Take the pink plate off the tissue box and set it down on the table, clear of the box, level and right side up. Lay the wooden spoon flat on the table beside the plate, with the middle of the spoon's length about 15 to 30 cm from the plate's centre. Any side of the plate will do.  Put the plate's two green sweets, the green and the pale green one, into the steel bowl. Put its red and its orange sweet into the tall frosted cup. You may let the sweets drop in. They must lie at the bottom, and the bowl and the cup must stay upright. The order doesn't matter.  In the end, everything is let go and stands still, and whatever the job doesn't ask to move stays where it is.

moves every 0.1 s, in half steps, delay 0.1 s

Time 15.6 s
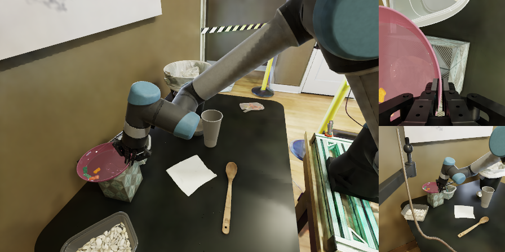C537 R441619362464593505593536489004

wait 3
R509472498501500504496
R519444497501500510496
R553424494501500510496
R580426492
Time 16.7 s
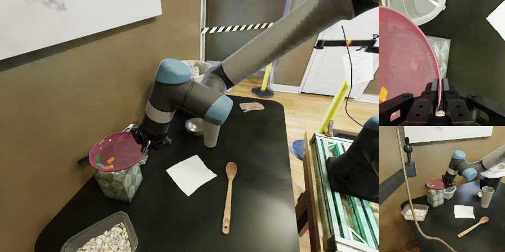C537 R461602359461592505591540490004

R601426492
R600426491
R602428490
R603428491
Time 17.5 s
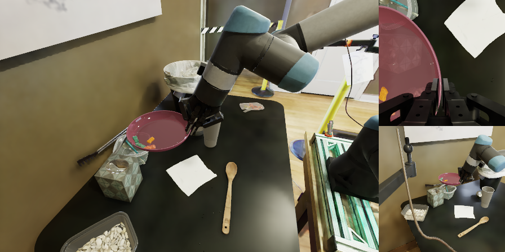C537 R498578354460592505591540490004

R546468498
R520484502
hold
hold
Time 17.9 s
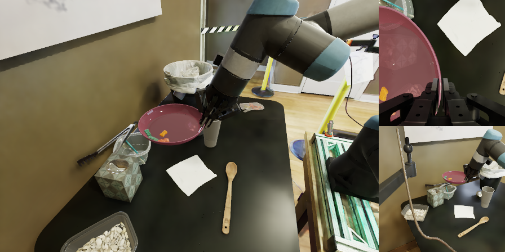C537 R505572354460592505591540490004

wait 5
R499504498487500509496
R499510498476500518496
R497516497467500526496
R497516497468500527496
R497512497479500518496
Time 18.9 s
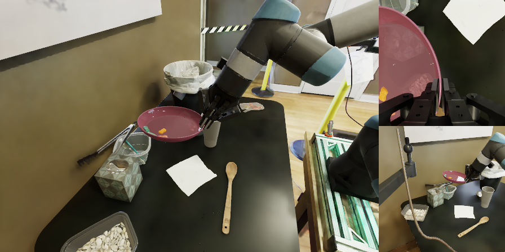C537 R505574354450586492586548483004

R499510498480500517496
R497510497479500515496
R499514496477500517496
R498512494480500514496
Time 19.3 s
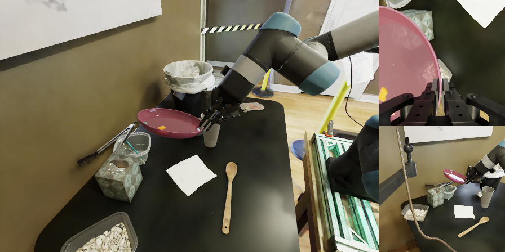C537 R505575353440578480580555476004

R498512494483500514496
R497512497480500514496
R499512496483500511496
R501504502503500495496
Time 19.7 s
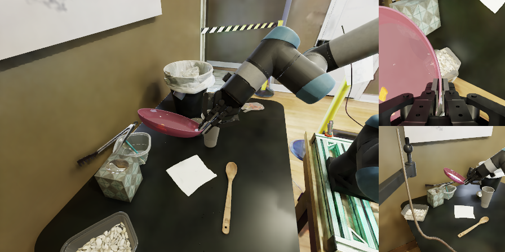C537 R504577352433569472574559469004

R505496503523500481496
R505486506535500470496
R507486505535500473496
R501488502521500482496
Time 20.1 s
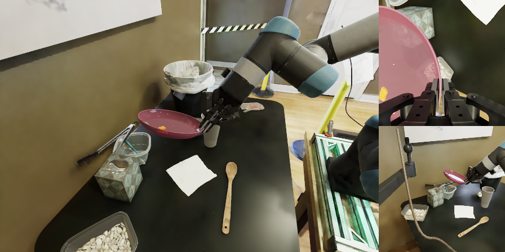C537 R505576353442579482581554476004

R502494499509500492496
hold
hold
hold
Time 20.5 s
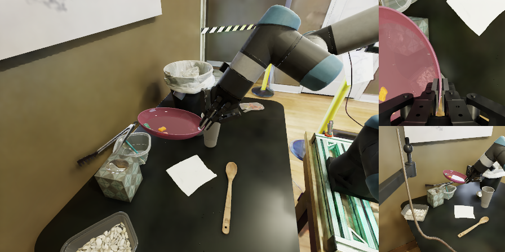C537 R505575354446583487584551480004

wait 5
R499506498492500509496
R497512497485500516496
R496514498480500520496
R496512498480500517496
R496512498480500517496
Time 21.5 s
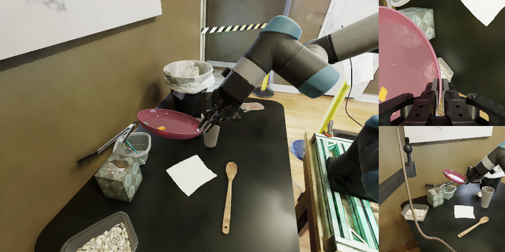C537 R504576353439577480579556475004

R497512497482500516496
R499510498485500513496
R503500503505500496496
R506492508521502482496
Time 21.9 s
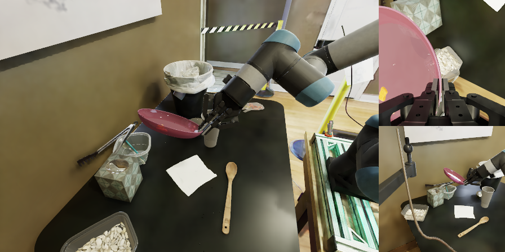C537 R504578352433569473574560470004

R506484508535500470496
R506484508535500470496
R501488504521500482496
R500494503509500495496
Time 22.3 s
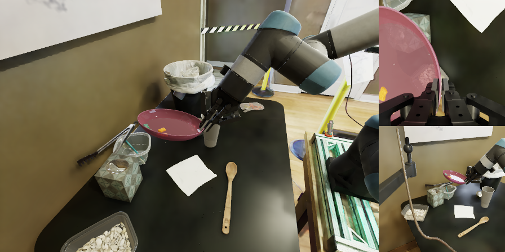C537 R505575353445583487583552480004

hold
hold
hold
hold
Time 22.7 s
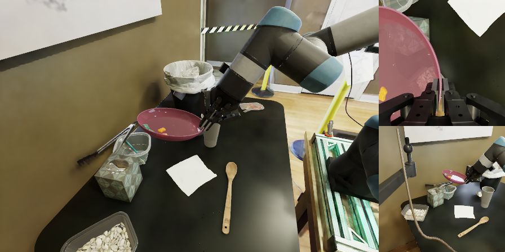C537 R505575353446583488583552481004

R497508500502500499496
R486534493502500496496
R472572482503500492496
R461612467507500489496
R460644453510500487496
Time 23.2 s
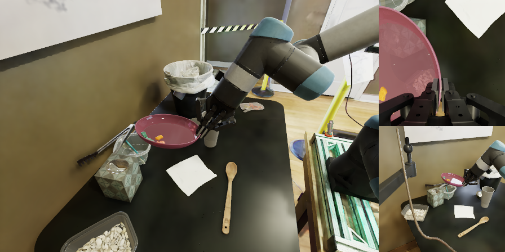C537 R502583352448585490585550482004

R467668439511500485496
R477684427513500484496
R494688419514498485496
R510682416517498489496
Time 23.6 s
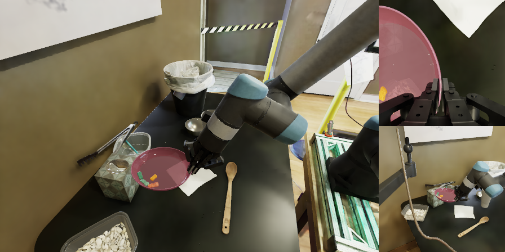C537 R496612341456590496589543485004

R525666421515498493496
R532644430513500494496
R534610447509500495496
R525570465507500496496
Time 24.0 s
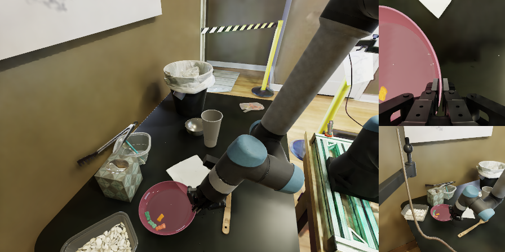C537 R499641328460591504591540489004

R514532485
R506510495
hold
hold
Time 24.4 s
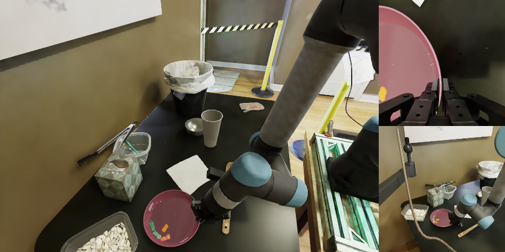C537 R502647325461592506591540490004

hold
R500510500
R500526500
R500532500
R500520500
R499506498
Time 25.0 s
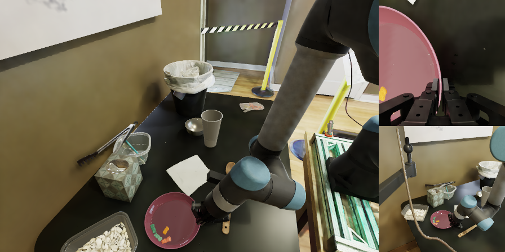C537 R502651325461592506591539490004

hold
hold
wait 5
R500500500500500500519
R500498500500500500519
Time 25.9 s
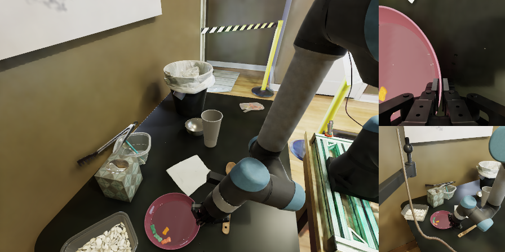C537 R502651324461592506591540490004

R503496500500500500519
R503492500500500500507
R504470499499502498500
R505448496
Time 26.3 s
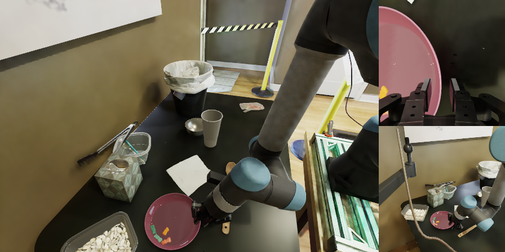C537 R502650324461592506591539490022

R474434491495512491500
R441436487493522482500
R413436485490528479500
R413436485490528479500
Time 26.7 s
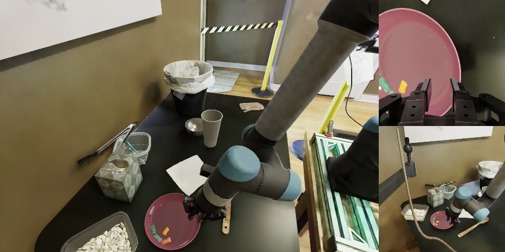C537 R496640323469595506593532481022

R423444487491524484500
R433450489493520485500
R464470494496512493500
R485484497
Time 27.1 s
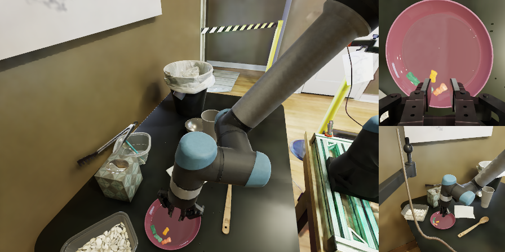C537 R483631321480598505592521466022

hold
hold
R489512496496508493500
R465542493490526479500
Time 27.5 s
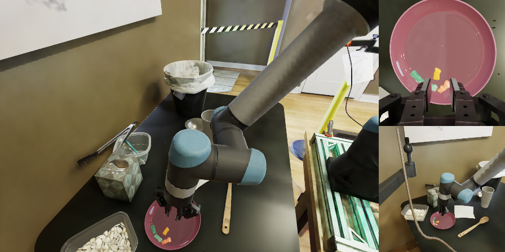C537 R482631320481598505591519465022

R447568487484544466500
R453564491488544468500
R476536497494524481500
R494512502498508494500
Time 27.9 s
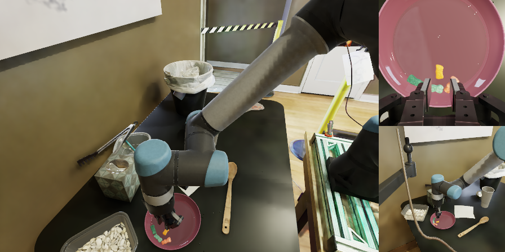C537 R474640318499600500583501444022

R501504502
hold
hold
R501502504
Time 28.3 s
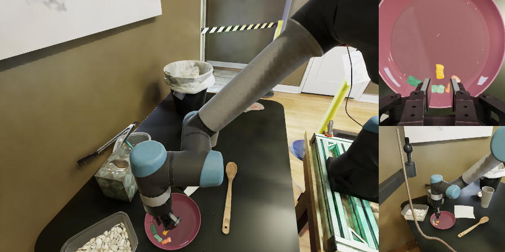C537 R474641318500600500582500443022

hold
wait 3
R500528503500498500500
R502576509500494500500
R505594512500494500500
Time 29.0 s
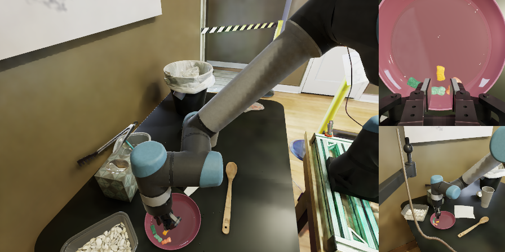C537 R474644319500600500583500444022

R505562509
R503518503
hold
hold
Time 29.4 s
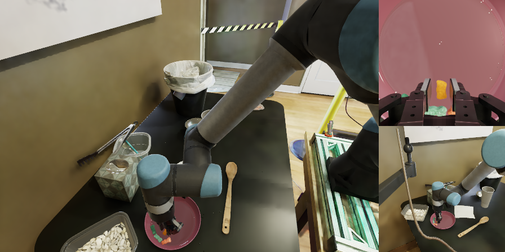C537 R474653320500600500584500445022

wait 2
R500500500500498500478
R500500500500498500478
R500500500500500500479
R500500500500500500490
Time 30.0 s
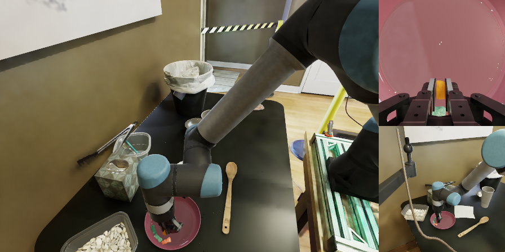C537 R474653320500600500584500446010

R500500500500500500490
R500500500500500500490
R503472510500504500490
R507442518500508500490
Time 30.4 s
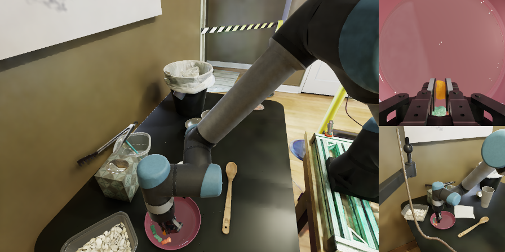C537 R475653320500600500584500446011

R520422551500518500490
R532424578501528502490
R542426598501534502490
R541426597501534502490
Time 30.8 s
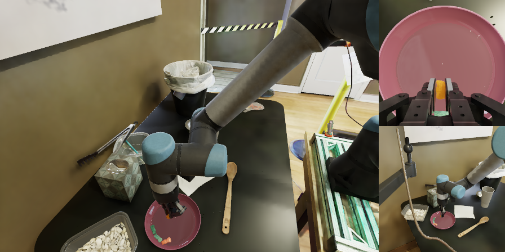C537 R479641330500600500577500436011

R539424598500534500490
R539426598500534500490
R541424597500536500490
R541426597501534502490
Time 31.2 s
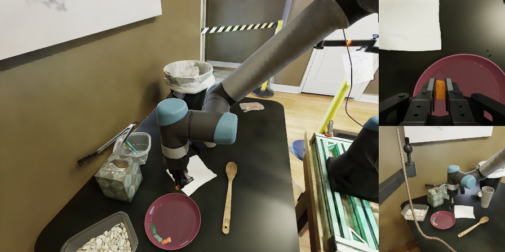C537 R486629348501600500561499421011

R541424597501534502490
R541426597501534502490
R541426597500536500490
R541426597501536502490
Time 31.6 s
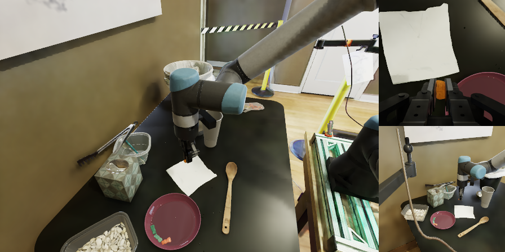C537 R494616365500600500542500409011

R542426598501534502490
R541426597501534502490
R536434588500530500490
R529440578500528500490
